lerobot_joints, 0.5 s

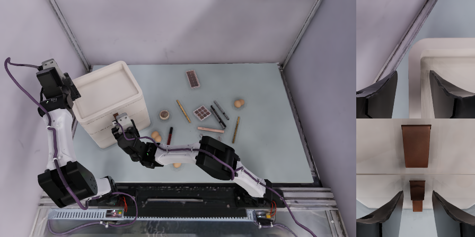R joints 76 133 98 22 43 11, 266 270 135, 84 52 -16, 52 -85 -2, 40. L joints 22 75 74 -30 -8 -4, 350 474 270, 74 44 -51, 51 -86 0, 44. Camera -175 7 949, 51 3 -86, 1 -100 -2
{"right_j1.pos": 75.5, "right_j2.pos": 133.3, "right_j3.pos": 97.6, "right_j4.pos": 21.8, "right_j5.pos": 42.9, "right_j6.pos": 10.7, "right_grip.pos": 47, "left_j1.pos": 22.4, "left_j2.pos": 75.5, "left_j3.pos": 73.8, "left_j4.pos": -29.8, "left_j5.pos": -7.8, "left_j6.pos": -3.7, "left_grip.pos": 52}

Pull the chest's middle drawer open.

{"right_j1.pos": 75.1, "right_j2.pos": 136.2, "right_j3.pos": 100.6, "right_j4.pos": 21.0, "right_j5.pos": 42.7, "right_j6.pos": 10.3, "right_grip.pos": 46, "left_j1.pos": 22.4, "left_j2.pos": 75.5, "left_j3.pos": 73.8, "left_j4.pos": -29.8, "left_j5.pos": -7.8, "left_j6.pos": -3.7, "left_grip.pos": 52}
